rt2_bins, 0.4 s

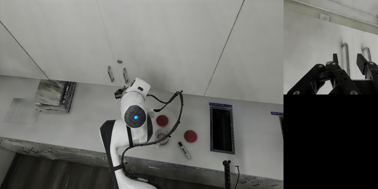R 634 130 623, 73 18 -66, -25 97 -1, 41. Camera 148 -2 1408, 49 8 -87, 4 -100 -7

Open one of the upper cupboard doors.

0 127 130 132 128 125 127 138
